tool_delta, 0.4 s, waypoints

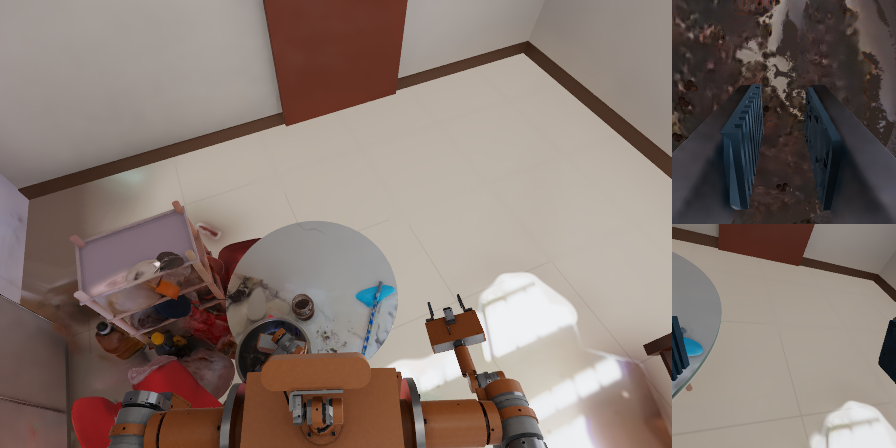R 328 1212 481, -5 35 93, 95 -29 16, 88. L -218 1408 378, -8 99 10, 98 9 -17, 19. Camera 1470, -2 83 55, 100 2 0

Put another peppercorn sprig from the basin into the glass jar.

L453500514501503443499
